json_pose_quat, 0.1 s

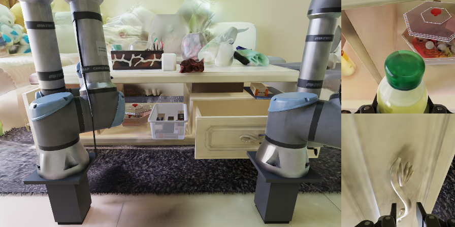R 194 -375 111, 71 57 -41, -50 0 -86, 30. L 430 363 188, 70 13 -70, 3 -99 -15, 55. Camera -570 -3 493, 94 1 -33, 0 -100 -1
{"right": {"position": [0.194, -0.375, 0.111], "rotation": [0.520, -0.689, 0.481, -0.153], "gripper": 0.030}, "left": {"position": [0.430, 0.363, 0.188], "rotation": [0.075, -0.923, 0.013, -0.378], "gripper": 0.055}}

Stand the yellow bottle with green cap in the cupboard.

{"right": {"position": [0.193, -0.376, 0.111], "rotation": [0.519, -0.690, 0.481, -0.153], "gripper": 0.029}, "left": {"position": [0.431, 0.452, 0.156], "rotation": [0.073, -0.915, -0.027, -0.396], "gripper": 0.015}}
